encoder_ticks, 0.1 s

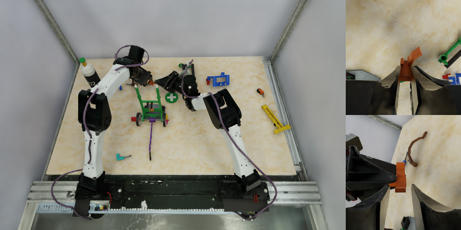R joints 28 142 87 53 -24 62, 527 62 84, 64 77 -4, 31 -31 -90, 34. L joints -18 130 116 -46 -3 -70, 525 114 91, 48 -11 -87, 69 -57 45, 17. Camera -158 -46 946, 49 4 -87, 1 -100 -4
2362,3667,3035,2649,1778,2753,34,1845,3532,3370,1524,2019,1246,17

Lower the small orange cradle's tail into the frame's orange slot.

2362,3667,3035,2649,1779,2753,30,1845,3532,3370,1524,2019,1246,3
